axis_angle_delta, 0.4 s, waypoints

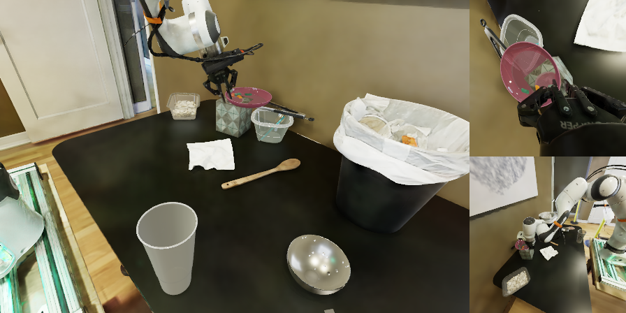R 712 226 153, 32 -11 -94, -89 31 -34, 24. Camera 127 -486 497, 56 62 -56, 76 -65 5

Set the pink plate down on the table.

position: 0.1 0.0 0.0; rotation: 0.00 -0.91 -0.41 0.8; gripper: 2.3
